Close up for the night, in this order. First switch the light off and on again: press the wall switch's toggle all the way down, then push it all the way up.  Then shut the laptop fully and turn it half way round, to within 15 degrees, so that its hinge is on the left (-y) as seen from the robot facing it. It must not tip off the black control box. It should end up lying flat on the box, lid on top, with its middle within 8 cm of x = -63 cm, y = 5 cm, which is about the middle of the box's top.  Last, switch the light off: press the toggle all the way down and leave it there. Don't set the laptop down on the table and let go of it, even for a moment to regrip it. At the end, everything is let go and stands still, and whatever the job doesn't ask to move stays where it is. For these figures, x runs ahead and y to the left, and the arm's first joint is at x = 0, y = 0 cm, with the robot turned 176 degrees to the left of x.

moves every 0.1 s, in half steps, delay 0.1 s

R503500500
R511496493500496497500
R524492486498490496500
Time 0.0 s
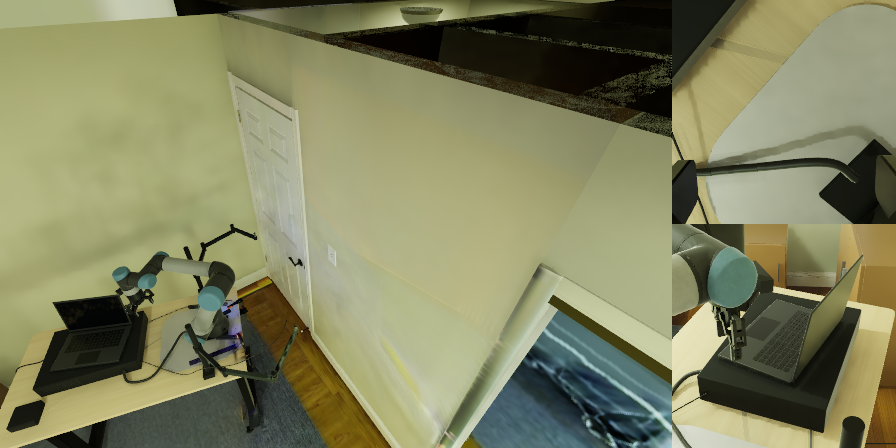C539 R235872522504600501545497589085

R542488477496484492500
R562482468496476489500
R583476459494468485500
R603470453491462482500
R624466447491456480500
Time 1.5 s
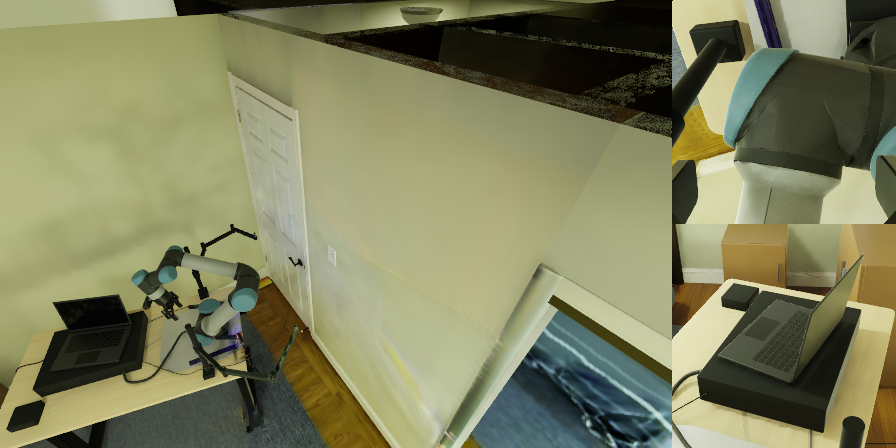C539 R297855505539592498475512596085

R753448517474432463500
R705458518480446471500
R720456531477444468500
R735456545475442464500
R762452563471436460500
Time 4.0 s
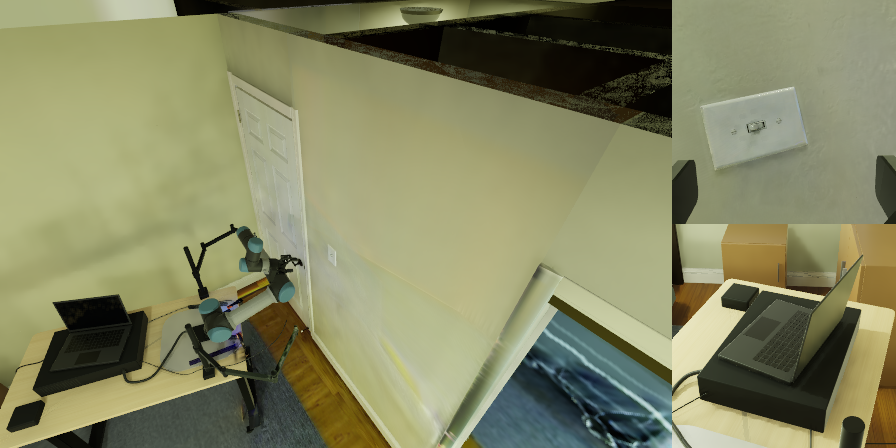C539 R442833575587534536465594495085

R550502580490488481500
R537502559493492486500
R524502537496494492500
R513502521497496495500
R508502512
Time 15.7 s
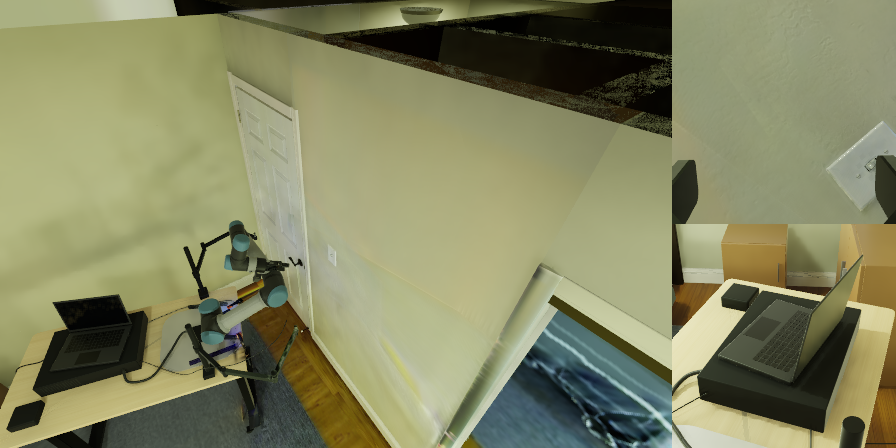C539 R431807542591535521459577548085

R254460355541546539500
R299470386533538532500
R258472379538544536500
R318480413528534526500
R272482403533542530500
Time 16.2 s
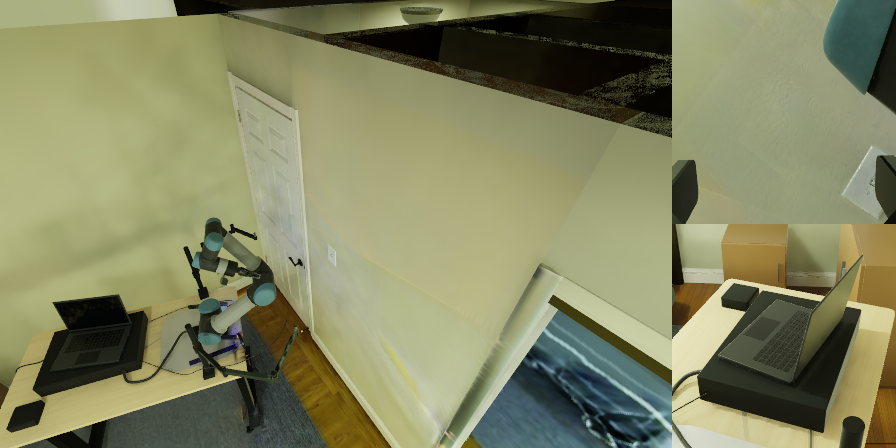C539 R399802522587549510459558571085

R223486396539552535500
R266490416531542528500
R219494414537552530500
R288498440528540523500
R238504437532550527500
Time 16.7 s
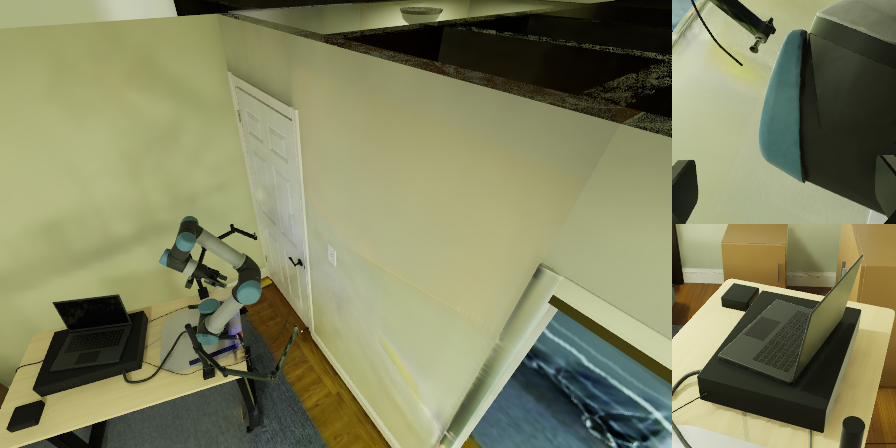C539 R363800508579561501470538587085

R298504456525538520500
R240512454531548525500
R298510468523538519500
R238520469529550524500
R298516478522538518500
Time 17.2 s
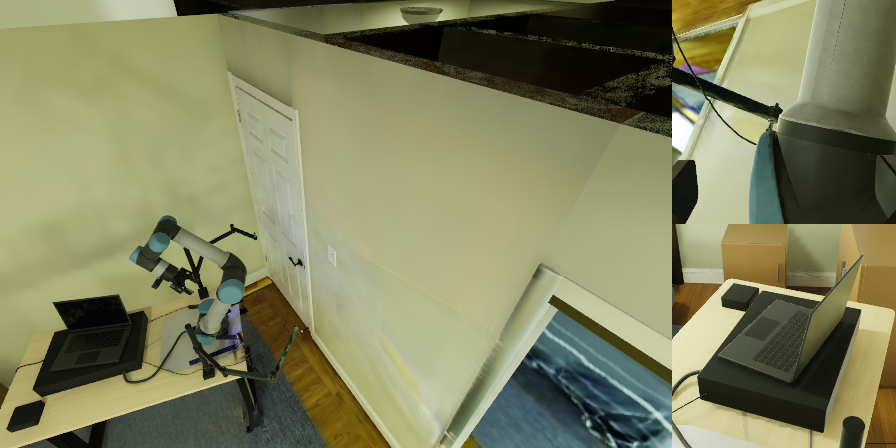C539 R329801501571570494487521597085

R237528483528550523500
R294522489520540517500
R237536496526552522500
R295528500520540517500
R241542510525552520500
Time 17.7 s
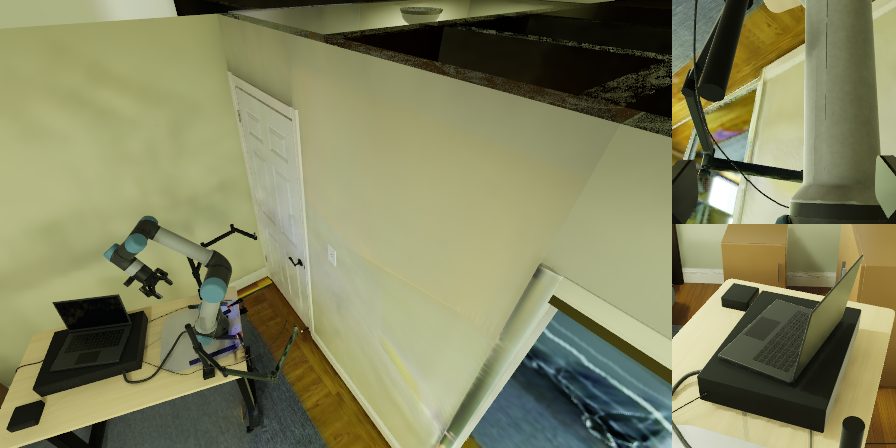C539 R298804499562577488507510599085

R299534511519540515500
R245548523523552519500
R204564539526564522500
R253554535520552519500
R222568551522562521500
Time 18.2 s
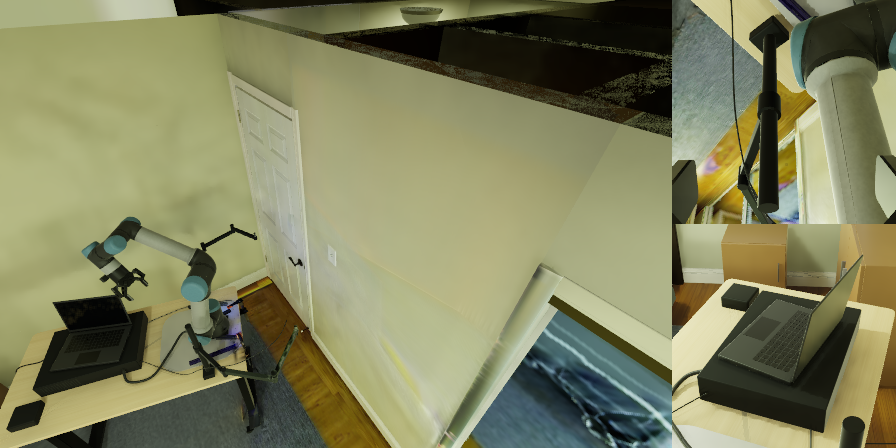C539 R258811501550585483534498594085

R295550541516544516500
R264564557519554518500
R237578574520560519500
R285566564516550516500
R263578580517556517500
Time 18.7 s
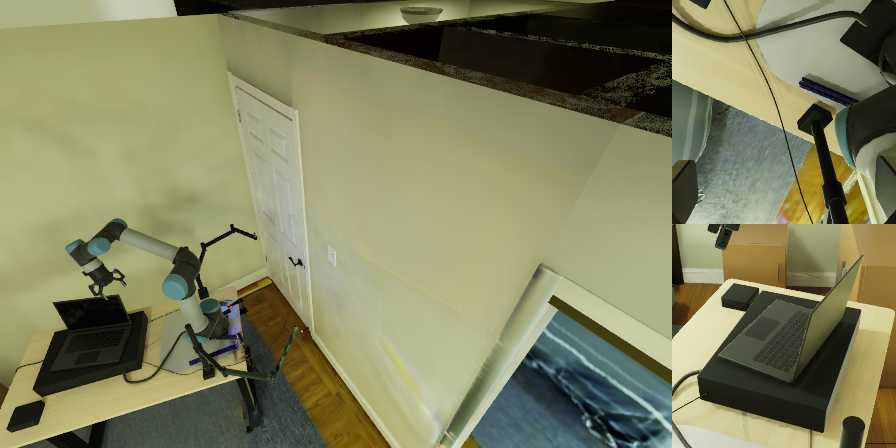C539 R222821508537591480559493580085

R256588592517560517500
R306572576513548513500
R295580588513552516500
R296586597513554516500
R289596609512556517500
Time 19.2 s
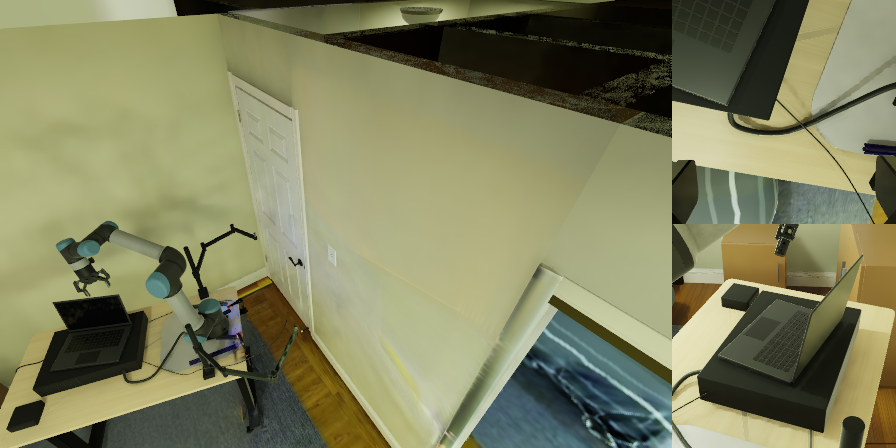C539 R189833520524595480580493560085

R335576587510544513500
R341578589508544512500
R352576588508542512500
R355576591507542514500
R365574588505540512500
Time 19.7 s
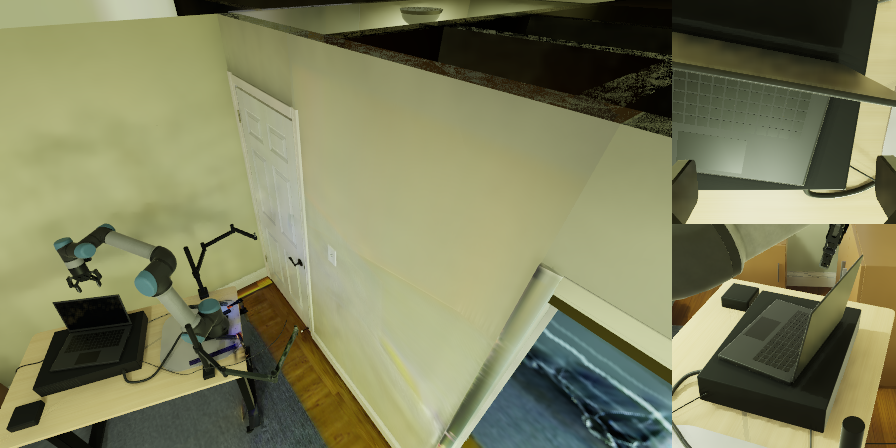C539 R163846534512597480592496538085

R383566580505536512500
R407554566504528508500
R432538548502520507500
R456524531502514504500
R473514520500508503500
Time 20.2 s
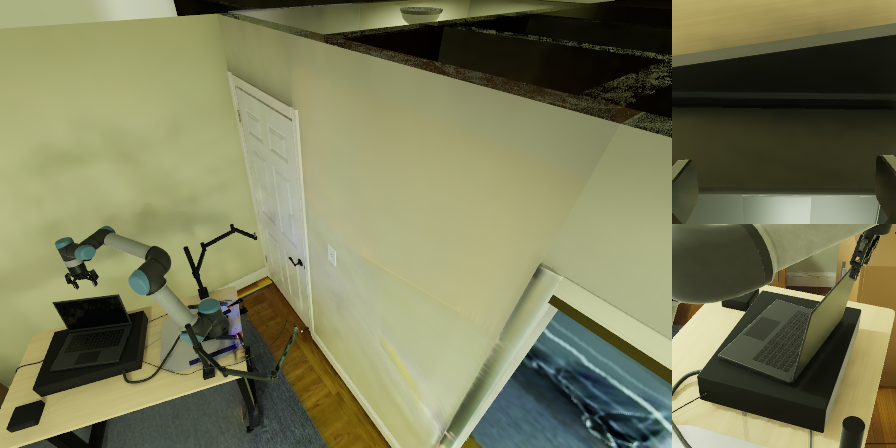C539 R148855545504598481598500522085

R484506510
R489502507
R492500504
R495500503
R496500502
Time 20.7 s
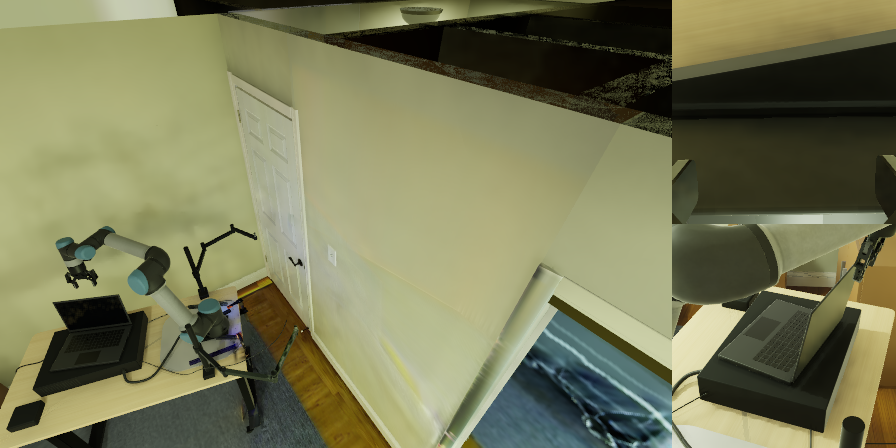C539 R145856546503598481598500519085

hold
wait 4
R507510498496500499500
R513522497490500497500
R518532494484500497500
R524536493480500496500
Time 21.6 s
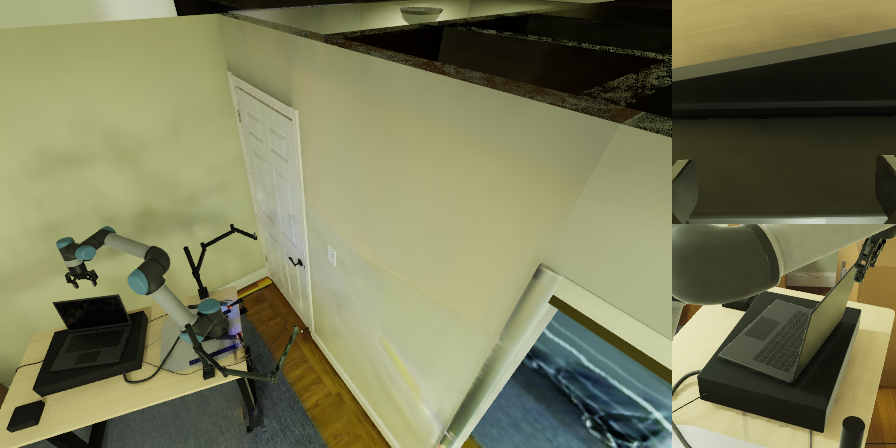C539 R145857547503598480598501519085

R525538492478500495500
R525536492480500496500
R526536490478498495500
R527536489475498495500
R529538487475498495500
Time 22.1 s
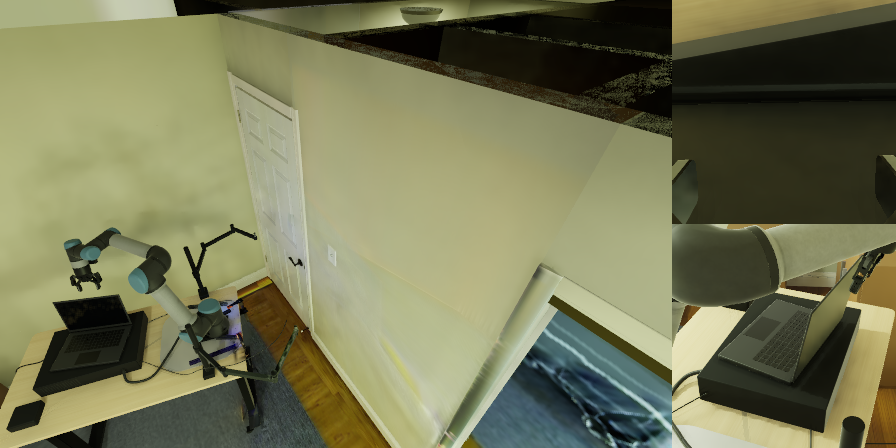C539 R148863546505595469598501519085

R529538487473500496500
R527536486474500494500
R528534484471500494500
R528534482471500494500
R528536479468500495500
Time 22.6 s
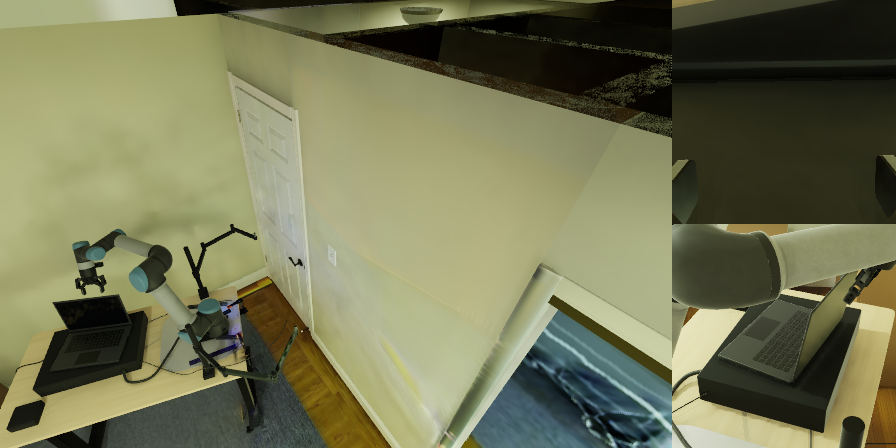C539 R151869544508590457598501519085

R528536479468500495500
R526534475465500492500
R526534472462500492500
R524534468459500490500
R519528474467500493500
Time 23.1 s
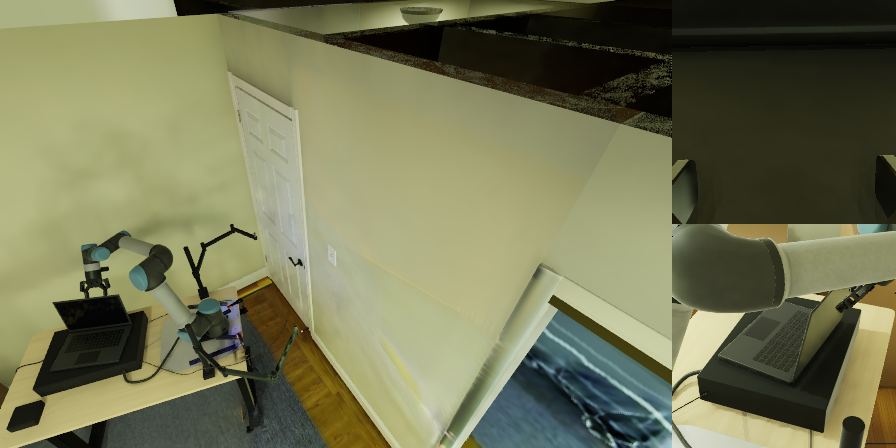C539 R155874541510581442598501519085

R517524470468500492500
R515520466468500492500
R516518461465500492500
R514516467472500493500
R514512465484500497500
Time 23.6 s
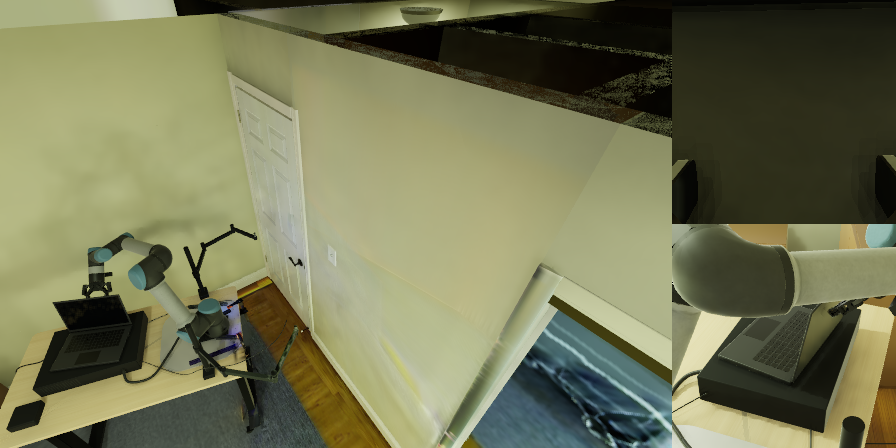C539 R157877536513569429598501519085

R513510462496500499500
R512508458506500499500
R514504452510500500500
R514502449514498501500
R515500447514498501500
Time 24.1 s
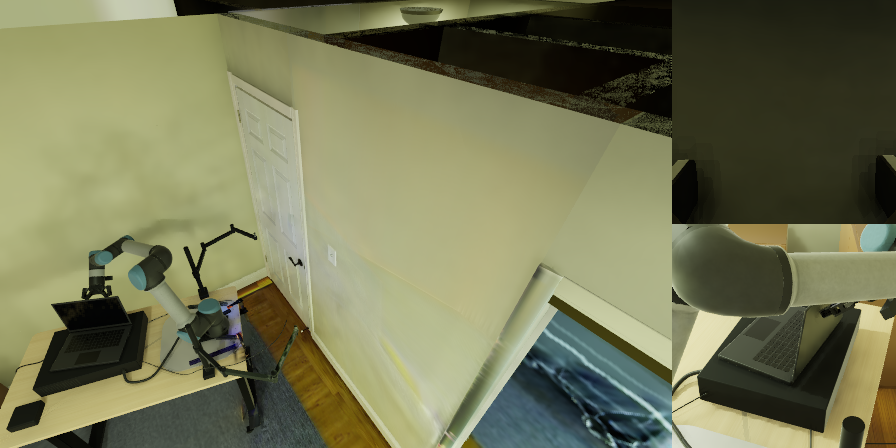C539 R158878532513566426598501518085

R515502447516498503500
R515504447516500503500
R515506447516500503500
R515508447516500503500
R515508447516500503500
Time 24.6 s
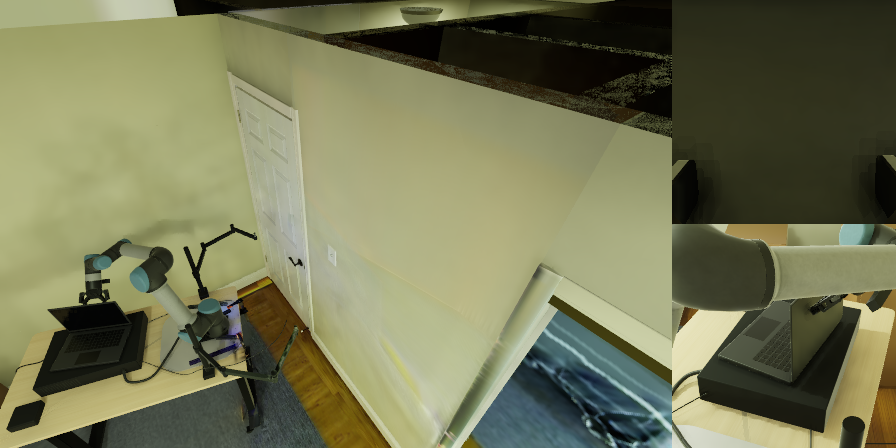C539 R159879524512573432598501519085

R515510447516498503500
R515512447516498503500
R516514449516498503500
R515516450516500503500
R515518450516500503500
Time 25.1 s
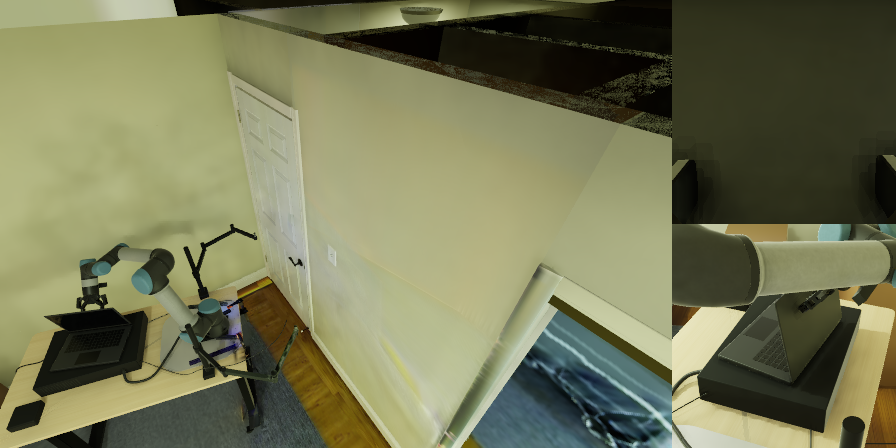C539 R161881517511578439598501519085

R515518450516500503500
R514518452516500503500
R514520452516500503500
R514522455519500502500
R514524455519500502500
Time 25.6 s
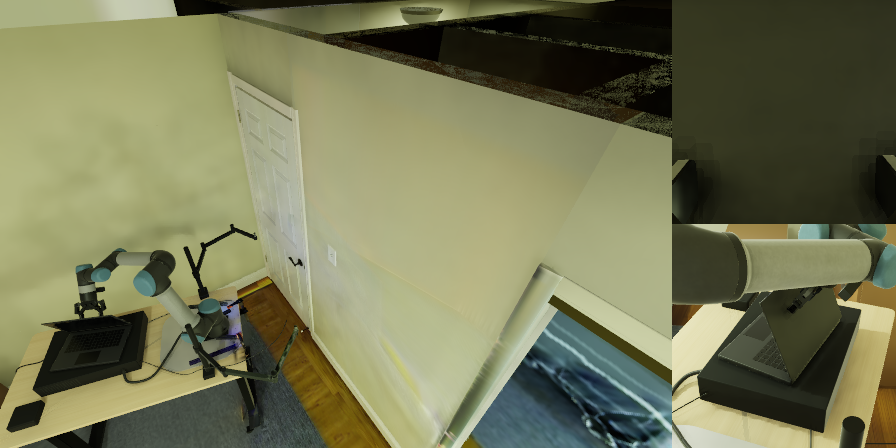C539 R162884510509583445598501518085

R514526455519498502500
R514526455517498504500
R514526457517498504500
R513528459517500504500
R513530462516500503500
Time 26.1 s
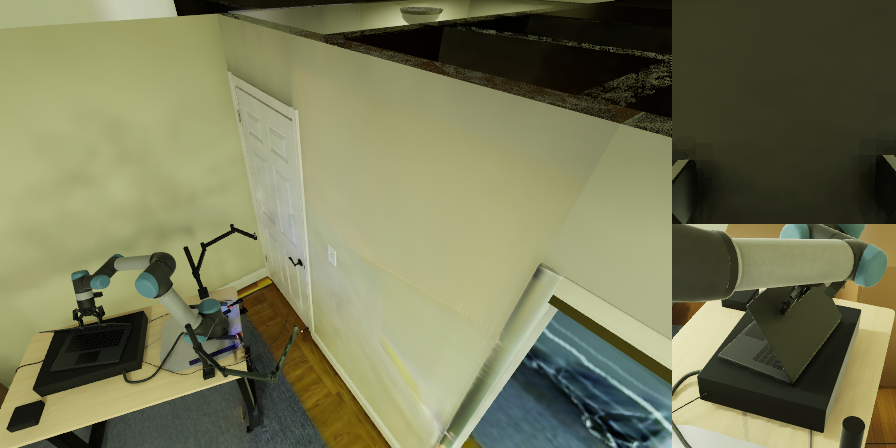C539 R163887504508588453598501519085

R513534462517500501500
R513534462519500502500
R512536463519500502500
R512536463519500502500
R512538466517500504500
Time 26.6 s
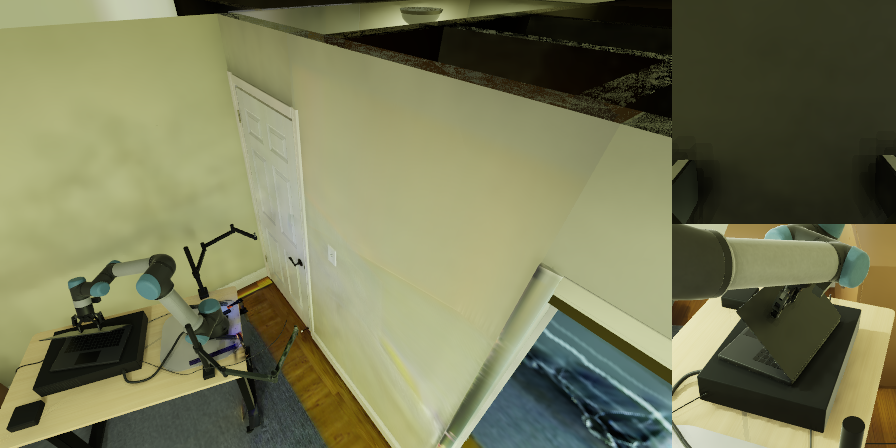C539 R164892499506592462598501519085

R511540468516500503500
R511544468517500501500
R511546470517500501500
R511546470519498502500
R510546472519498502500
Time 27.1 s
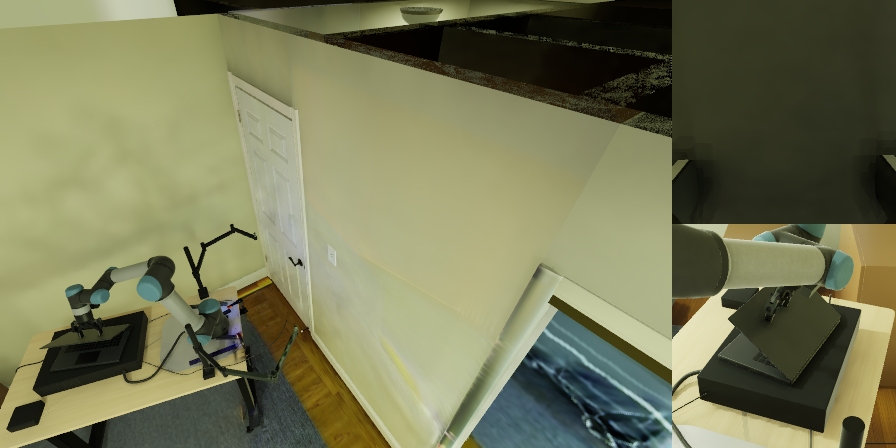C539 R165897494504595470598501518085

R510548475519498502500
R509548476519500502500
R509550479519500502500
R509552479519500502500
R508550481517500501500
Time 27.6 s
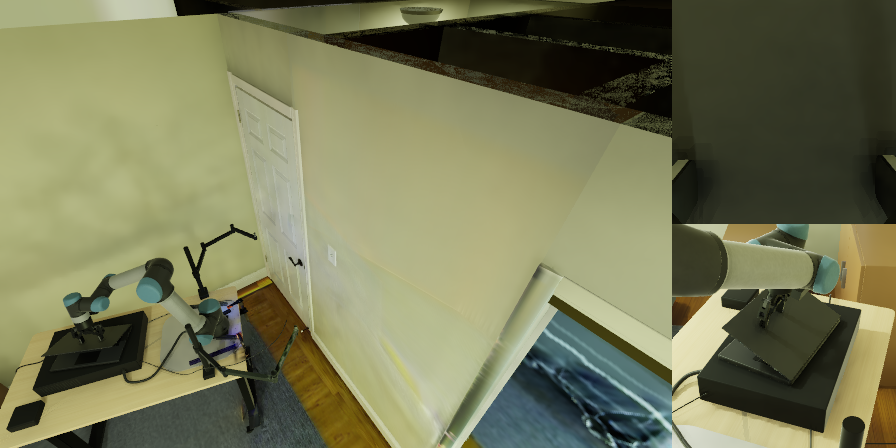C539 R166904491503598479598501519085

R510548482517500501500
R510540485513500500500
R507538488513500500500
R509536489512500502500
R508534491512500502500
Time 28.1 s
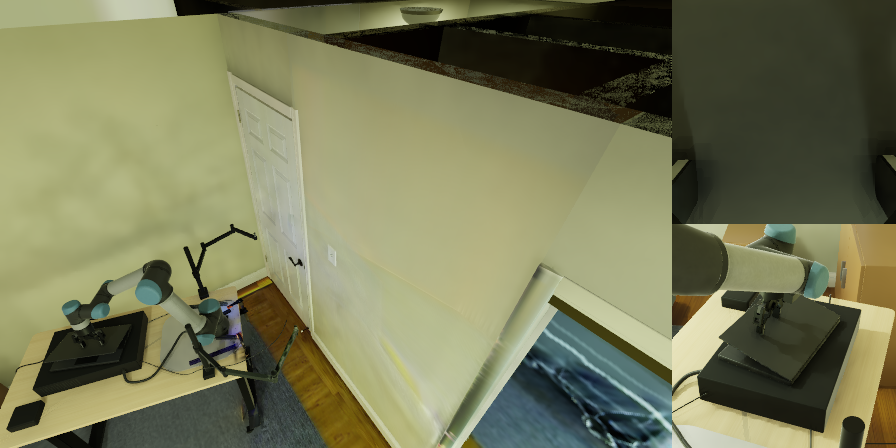C539 R166910489501599487598501519085

R506534492512500502500
R506532492510500500500
R508530494510500500500
R508528494508498499500
R507522495506498499500
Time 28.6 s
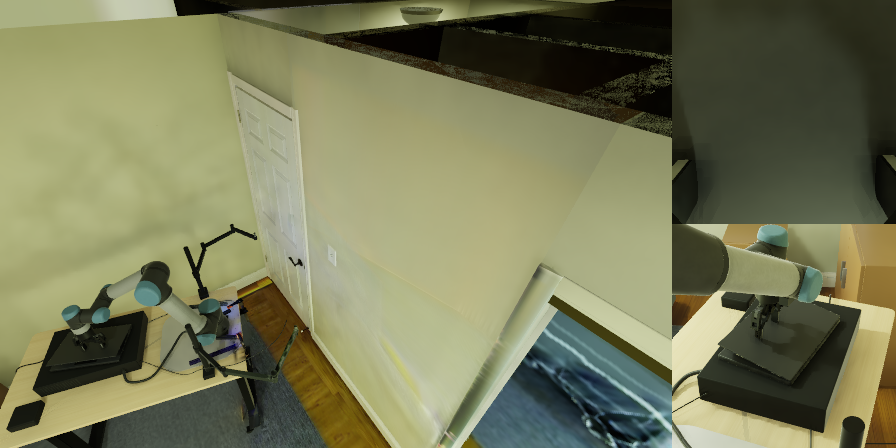C539 R166914488500600492598501518085

R507520495506498499500
R507518495
R507518495506500499500
R507516495
R508516496
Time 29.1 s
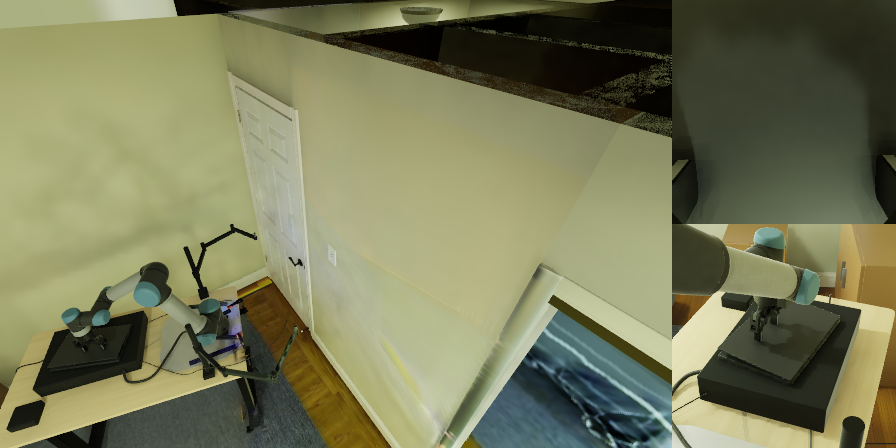C539 R166916487500600495598501519085

R507514498
R507514498504500501500
R507514498
R507514498
R507514498504500498500
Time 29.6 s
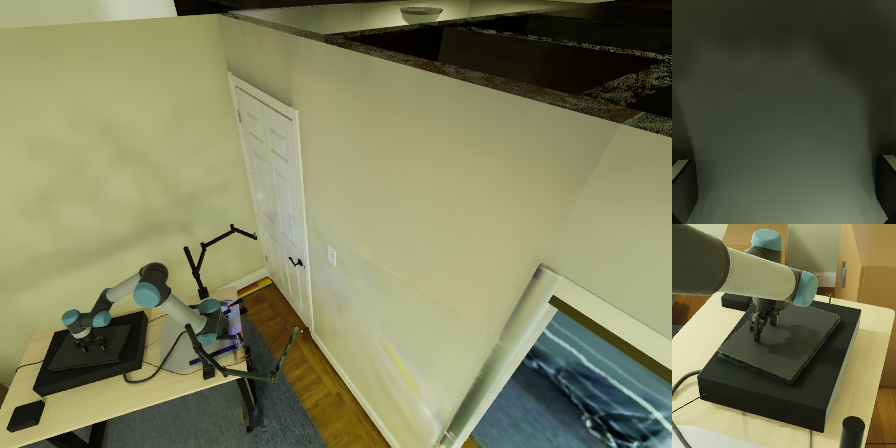C539 R166918487499600496598502519085

R507514498
R506514499
R506514499
R504512498503498500500
R504510498
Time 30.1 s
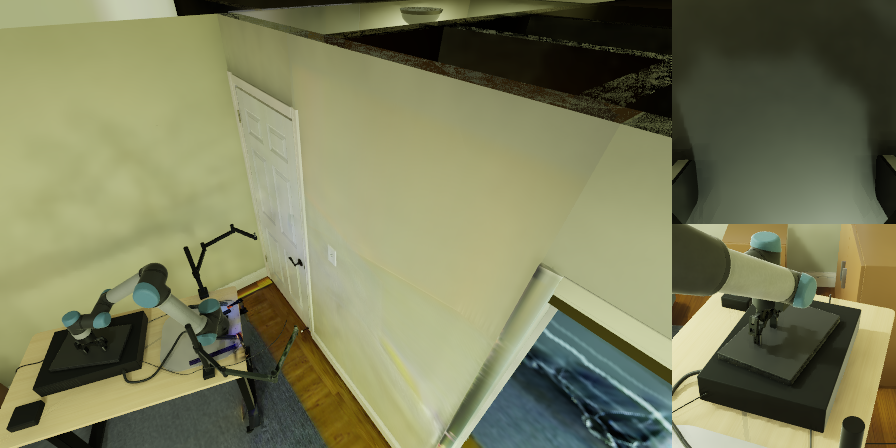C539 R166919487499600498598501518085

R504510498
R504512498
R504512498
R506512499
R506512499
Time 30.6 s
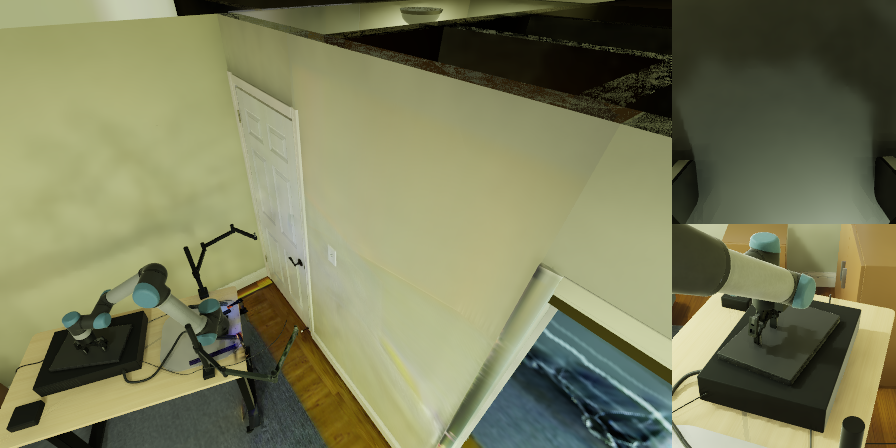C539 R166920487499600498598502519085

R507510498
R507510498
R507510498
R507510498
R507510498
R508510499
R508508499
R508508499
R508508499
R508508499
R508508499
R508508499
R508496499
R508484499
R508472499
R508462499
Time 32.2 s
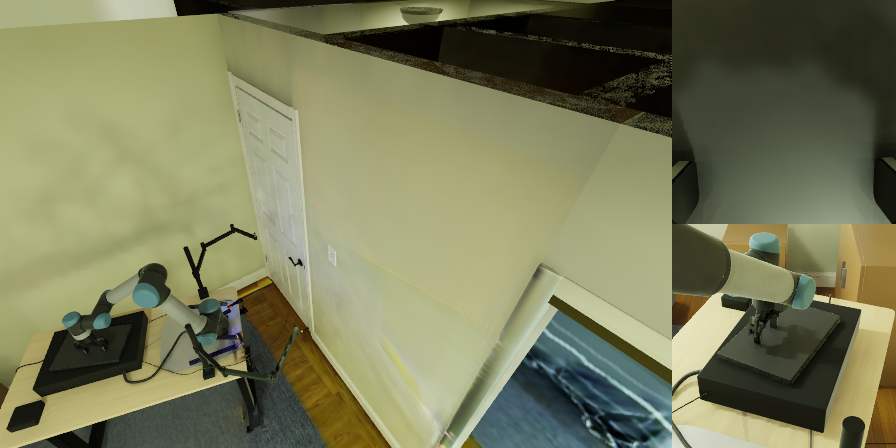C539 R166920487499600499598502519085

R506456499
R504464498
R504472498
R503482500
R501488498
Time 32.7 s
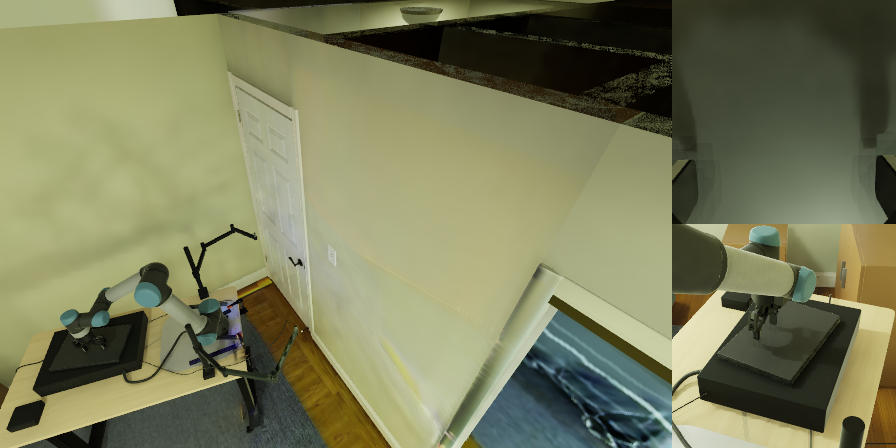C539 R167915487500600499598501519085

R501490498
R501492498
R501492498
R501494498
hold
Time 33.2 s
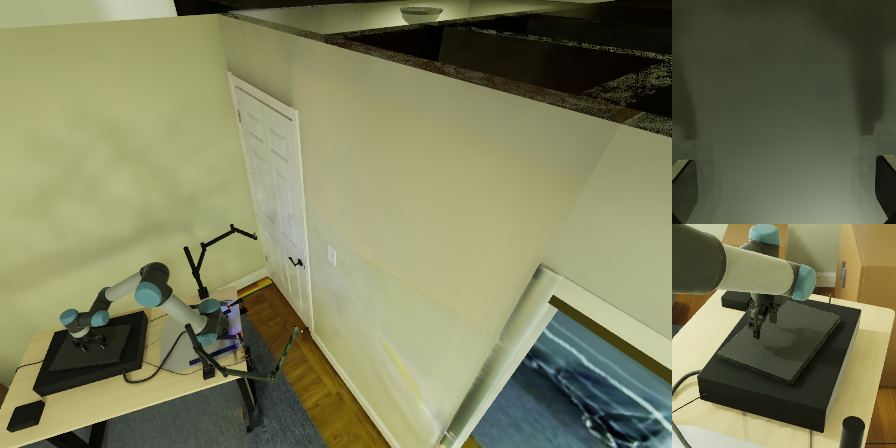C539 R167914487499600499598501519085

hold
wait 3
R503504513500500497500
R510506542497498487500
R523508586493494476500
R540508634486490463500
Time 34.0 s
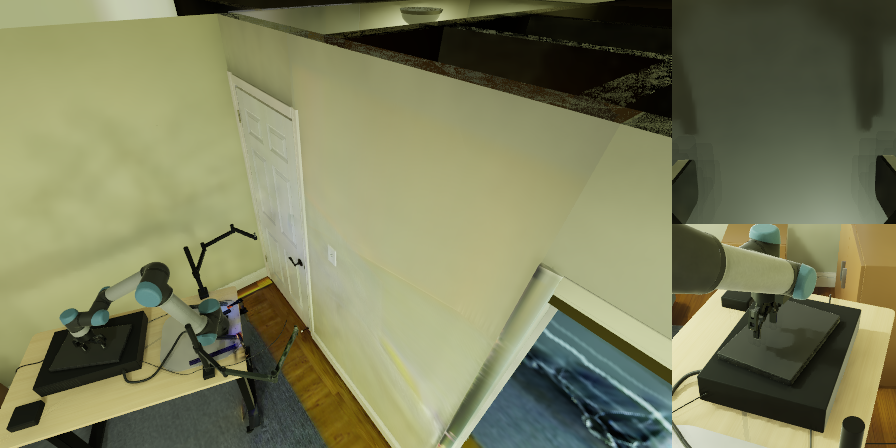C539 R167914488501600499598499520085

R560502676477488453500
R582494702466488446500
R600482712455488445500
R614468705445492447500
R618456687438494452500
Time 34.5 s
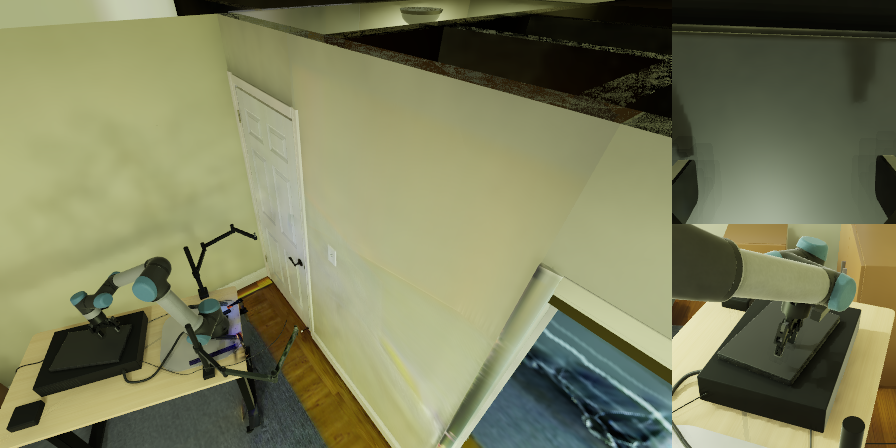C539 R177914514526596487594479527085

R614448661437498461500
R598448630442502470500
R574456592454504480500
R548470558469504490500
R527480533481504495500
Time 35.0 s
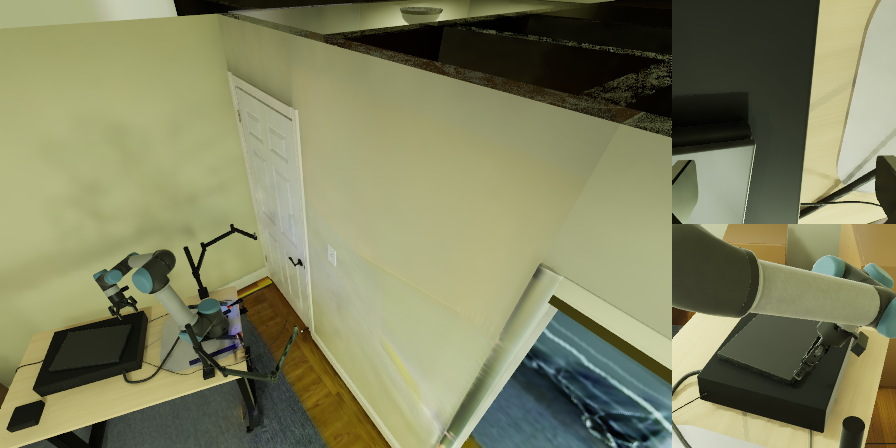C539 R193907537544581461588470537085

R514490517491502498500
R506496508
R503498505
hold
hold
